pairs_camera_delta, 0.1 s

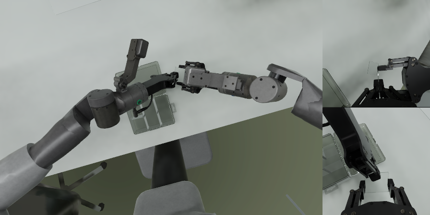R 64 -99 631, -70 -24 67, 14 -97 -20, 44. L 44 -101 628, 70 -41 58, 70 24 -67, 1. Camera 762, -1 20 -98

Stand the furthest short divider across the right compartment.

R: position x=+2 y=+1 z=+0 grip=+15 | L: position x=+1 y=+2 z=+0 rotation rx=-0.1 ry=+0.2 rz=+0.3 grip=-1
